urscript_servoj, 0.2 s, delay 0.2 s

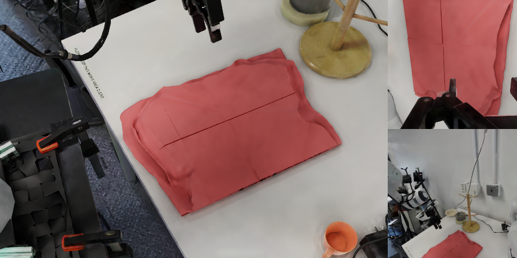R joints 27 24 4 -119 -37 126 49, 504 189 149, 9 -49 -87, -12 86 -50, 69. Camera 267 -405 889, 16 47 -87, 94 -33 0
servoj([0.4756, 0.4157, 0.0618, -2.0801, -0.6427, 2.2018, 0.8552])
rq_move(53)

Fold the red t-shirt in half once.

servoj([0.2598, 0.0803, 0.0773, -2.3336, -0.2967, 2.3600, 0.3834])
rq_move(23)
